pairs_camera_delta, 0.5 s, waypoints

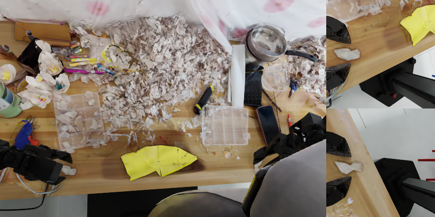R 367 214 917, -38 62 69, -90 -43 -10, 41. L -305 193 765, 29 38 88, -30 91 -29, 41. Camera 860, 22 -23 -95

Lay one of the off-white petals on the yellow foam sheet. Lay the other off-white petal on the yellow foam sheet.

R: position x=-4 y=+3 z=+12 rotation rx=+0.2 ry=+0.0 rz=-0.1 grip=-1 | L: position x=-4 y=+4 z=+14 rotation rx=-0.2 ry=-0.1 rz=-0.1 grip=-1
